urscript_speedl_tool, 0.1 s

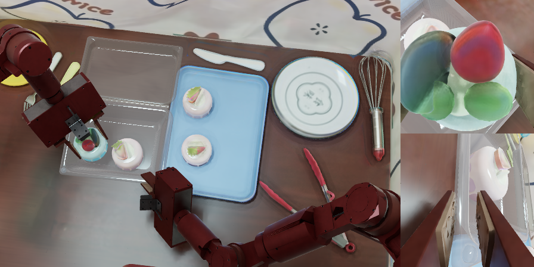R -112 1125 244, -54 55 64, 7 -73 68, 13. L -233 1071 315, 31 87 -39, -79 1 -62, 59. Camera 1167, 0 95 30, 100 0 0

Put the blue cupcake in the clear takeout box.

speedl(in_tool([0.000, 0.000, 0.000, 0.00, 0.00, 0.00]), a=5) # right
rq_move(246) # right
speedl(in_tool([-0.070, -0.014, 0.147, 0.05, 0.00, 0.02]), a=5) # left
rq_move(89) # left
